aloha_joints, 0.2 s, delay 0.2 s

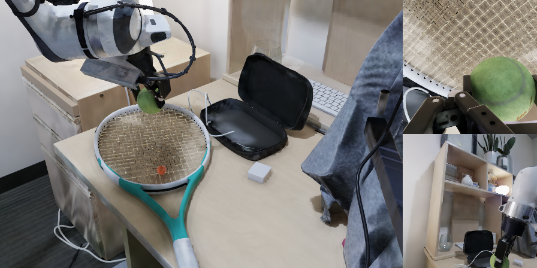R joints -3 40 13 -101 -25 156 24, 726 121 104, 30 1 -95, -4 100 0, 61. Camera 37 -460 604, 70 45 -55, 54 -84 0
[-0.057, 0.690, 0.232, -1.756, -0.438, 2.725, 0.415, 0.70]

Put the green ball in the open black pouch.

[-0.141, 0.737, 0.245, -1.686, -0.402, 2.731, 0.311, 0.25]
